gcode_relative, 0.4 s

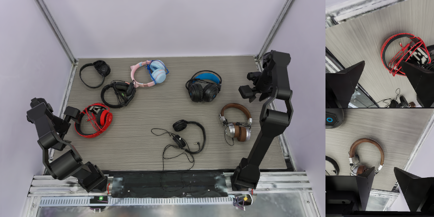R 352 -414 139, -12 0 -99, 16 -99 -2, 45. L 212 433 104, 18 -11 -98, 93 -31 21, 86. Camera -171 9 960, 51 2 -86, 0 -100 -2

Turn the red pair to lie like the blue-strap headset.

T1 G91 G1 X0.0 Y0.0 Z0.0 A0.0 B0.0 C0.0 S45.0
T2 G91 G1 X2.3 Y-8.1 Z-19.1 A1.3 B-0.7 C0.4 S52.2
